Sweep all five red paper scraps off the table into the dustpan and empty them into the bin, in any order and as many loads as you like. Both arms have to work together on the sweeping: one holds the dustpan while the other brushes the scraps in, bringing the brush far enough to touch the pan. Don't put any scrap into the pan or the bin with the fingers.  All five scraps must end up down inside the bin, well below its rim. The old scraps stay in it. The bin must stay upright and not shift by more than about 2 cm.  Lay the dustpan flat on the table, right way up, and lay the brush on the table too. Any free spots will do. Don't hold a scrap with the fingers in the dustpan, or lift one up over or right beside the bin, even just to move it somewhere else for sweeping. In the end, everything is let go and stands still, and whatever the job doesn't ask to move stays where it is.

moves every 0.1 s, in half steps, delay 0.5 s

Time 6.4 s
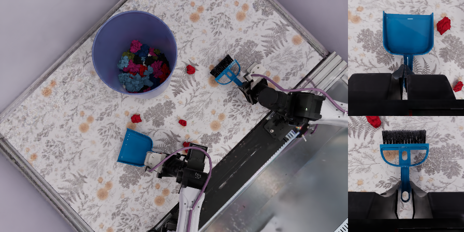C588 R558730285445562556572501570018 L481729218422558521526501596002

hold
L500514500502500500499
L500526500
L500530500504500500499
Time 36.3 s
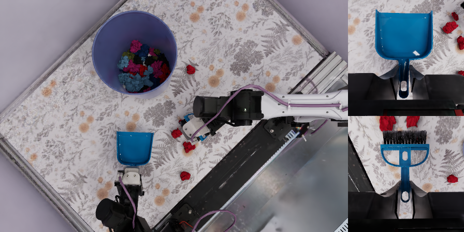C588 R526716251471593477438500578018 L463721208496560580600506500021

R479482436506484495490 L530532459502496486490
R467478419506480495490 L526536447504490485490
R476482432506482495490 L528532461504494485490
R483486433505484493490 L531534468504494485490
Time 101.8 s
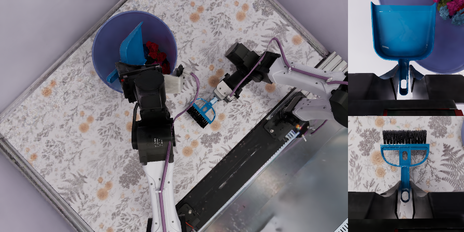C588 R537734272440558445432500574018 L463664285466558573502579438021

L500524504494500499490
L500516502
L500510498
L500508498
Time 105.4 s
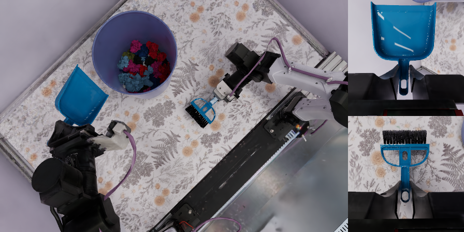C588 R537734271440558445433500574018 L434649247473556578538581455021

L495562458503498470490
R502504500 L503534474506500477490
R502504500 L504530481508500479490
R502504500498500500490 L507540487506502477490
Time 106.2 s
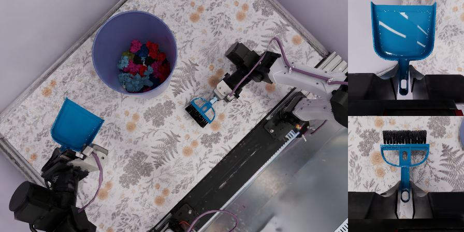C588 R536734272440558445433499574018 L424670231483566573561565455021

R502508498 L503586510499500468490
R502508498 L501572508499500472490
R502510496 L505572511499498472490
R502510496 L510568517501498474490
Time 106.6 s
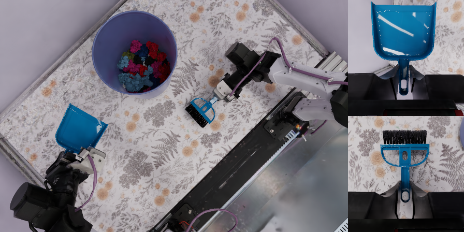C588 R536734272440558446433499574018 L424678227489569571568557455021

R504508496 L514580521501500470490
R502504498 L514566519501500474490
R500502498498500498490 L519570524499502472490
L523570528501502472490
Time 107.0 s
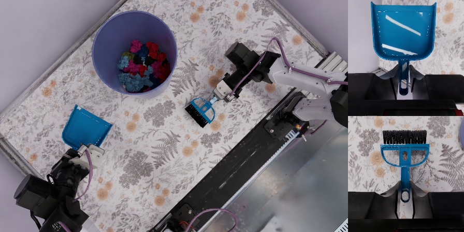C588 R536734272440558446433499574018 L424689228496573568575547453021

R500502498 L528580533500502468490
L527566527501502472490
L529568527499502470490
R500500500 L529566527501500470490
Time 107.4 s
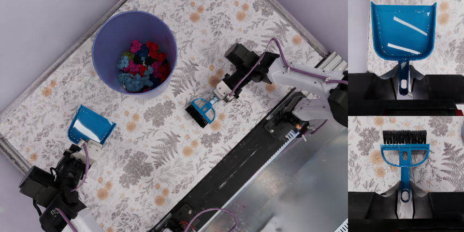C588 R537736272440558445433500574018 L424701229503576565580537453021

R500502500 L532578531500500468490
L531566525501502472490
L530570519499500470490
R500502500 L528570515500500468490
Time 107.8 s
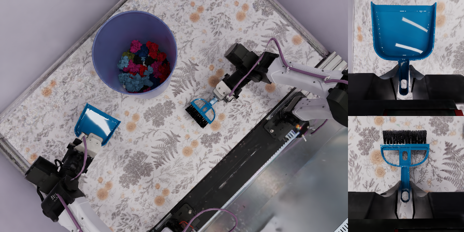C588 R537736271440558445433501574018 L425711231510578562584527453021

L528570513500500468490
R500508500 L527576507500500468490
R500514500 L525568503503498472490
R500528500 L523556504506500477490
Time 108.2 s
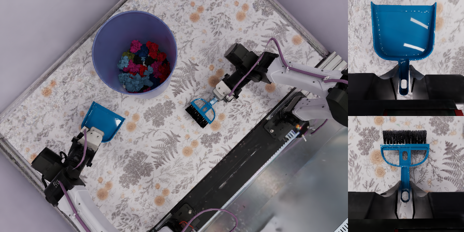C588 R537736271441558445433501574018 L427722234517578560586517452021

R500538500 L519550504506500483490
R498534502 L517538504506500485490
R496526502 L514528502507500487490
R492510505 L514516502507498487490
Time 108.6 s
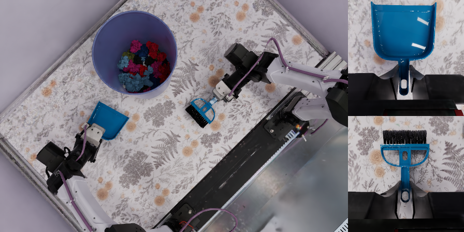C588 R537737272440558445433501574018 L428733235525578557588507452021

R494506505 L514514498505498489490
R498504504504500500530 L516512496503498490527
R502504502502500498530 L513512494503498490527
R502504502502500498527 L513510493501498490526
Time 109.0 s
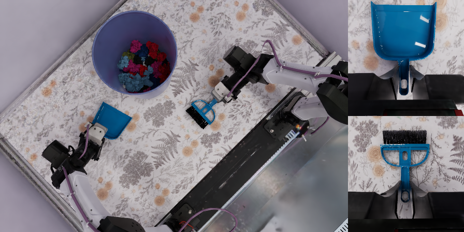C588 R537742271441558444433503574018 L429740235528577557588503452021

R502506502 L513508493501500490500
R502506502 L513506494501500490500
R502504502 L511504495501500490500
R502504502 L512504497499500492500
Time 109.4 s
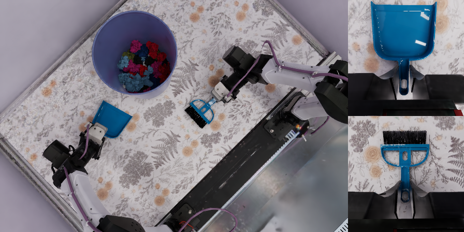C588 R536743271440557444432501574031 L429741236528576559588504452032

R504484504504500498518 L510482495499500494519
R504464504504500498518 L508462495500500496519
R511432511504500498535 L501430488500500498535
R512402519504500500523 L490398483500500502523
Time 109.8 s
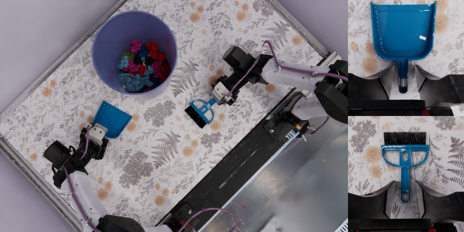C588 R536743271440557444432501574046 L429742236529575559588503453046

R517384530504500504516 L475372477503500506517
R532384531 L470356469505502510500
R536422514 L483382474507504509500
R530452497496498496500 L496414482505506510500
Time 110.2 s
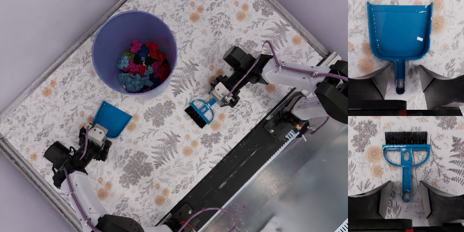C588 R537742271441558444432503574066 L431742235532574559588499453065

R518474484496496496500 L507446493505506508500
R509476487 L506458501505506508500
R503476494 L501458506505506511500
R500476498 L499458506505506511500
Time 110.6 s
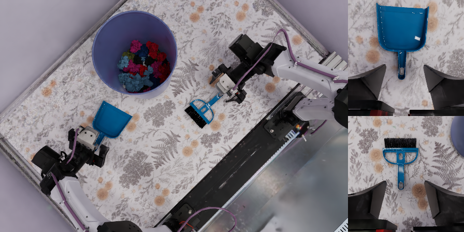C588 R538728277439559447434498575085 L427731232532574559589496455084

R496476500503500506500 L497460506505506511500
R494480501 L495466507505504511500
R496490500 L494480505503502508500
R498496500
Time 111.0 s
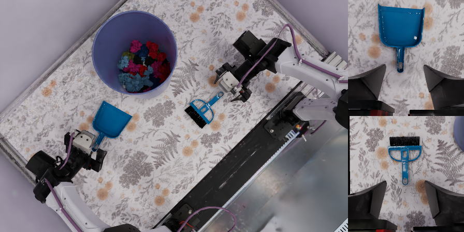C588 R541726276441560445433503574085 L428727229533574558589495455084

L500508500
L500510500
L500510500
L500510498
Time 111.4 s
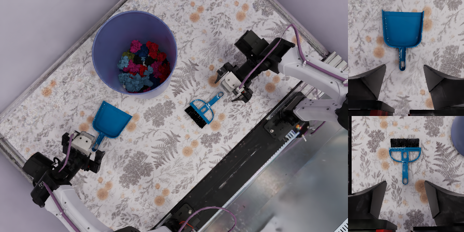C588 R541723276441559446433500574085 L427722230531574560589500454084

L498510498
L498510498
L498510498
L498510498
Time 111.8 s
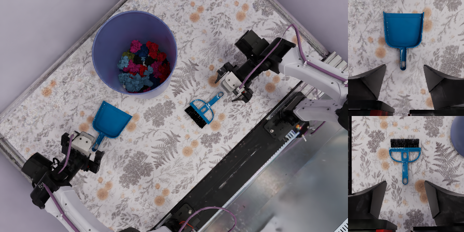C588 R541723276441559446433500574085 L427721230531574560588501453084

L498508498
L498508498
L498508498
L500508500
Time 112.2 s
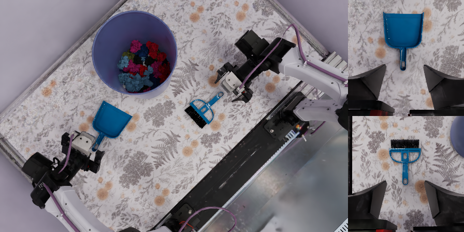C588 R541723276440559446433500574085 L427721230531574560588501453084

L500506500
L500506500
L500506500
hold
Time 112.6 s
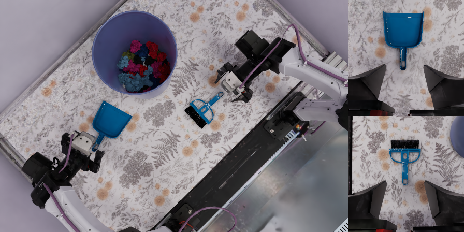C588 R541723276440559445433500574085 L427721230530574560588501453084

hold
hold
hold
hold
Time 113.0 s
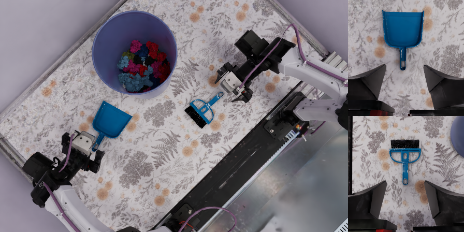C588 R541723276440559445433500574085 L427722230531574559588501453084

done
